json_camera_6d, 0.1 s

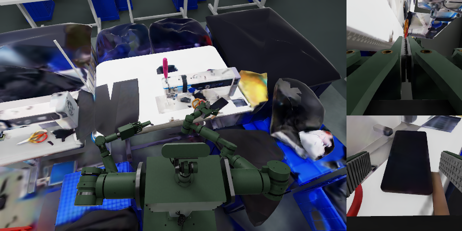R 313 -74 1409, 61 -26 75, 72 58 -39, 82. L -176 53 1299, 84 -34 43, 8 -69 -72, 1. Camera 1182, -1 -55 -83
{"right": {"position": [0.313, -0.074, 1.409], "rotation": [0.330, -0.772, -0.543, 0.719, 0.578, -0.385], "gripper": 0.082}, "left": {"position": [-0.176, 0.053, 1.299], "rotation": [-0.542, -0.633, 0.553, 0.081, -0.694, -0.716], "gripper": 0.001}}

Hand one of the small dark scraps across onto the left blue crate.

{"right": {"position": [0.322, -0.079, 1.411], "rotation": [0.350, -0.755, -0.555, 0.676, 0.613, -0.408], "gripper": 0.085}, "left": {"position": [-0.185, 0.063, 1.297], "rotation": [-0.575, -0.637, 0.512, 0.102, -0.678, -0.728], "gripper": 0.000}}
